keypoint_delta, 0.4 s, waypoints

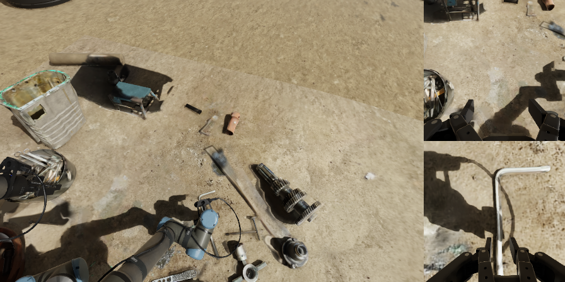R -33 1139 252, -7 97 23, 96 0 29, 34. L -642 743 301, 17 88 45, 93 1 -38, 87. Camera 1171, 0 83 56, 100 0 0

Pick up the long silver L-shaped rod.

R500505500495501498504501500
